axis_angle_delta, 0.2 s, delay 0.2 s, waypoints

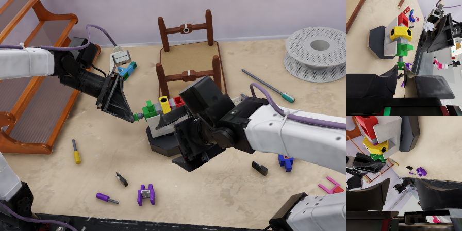R 174 -40 140, 45 54 -71, -58 -42 -69, 77. L 268 80 126, -9 -88 -47, -66 -30 69, 17. Camera -250 -196 701, 65 21 -73, 14 -98 -16

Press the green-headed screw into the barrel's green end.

right position: 0.0 0.0 0.0; rotation: 0.12 0.87 0.48 0.8; gripper: 7.6
left position: 0.4 -0.8 -0.1; rotation: 0.50 -0.48 0.72 0.6; gripper: 0.5
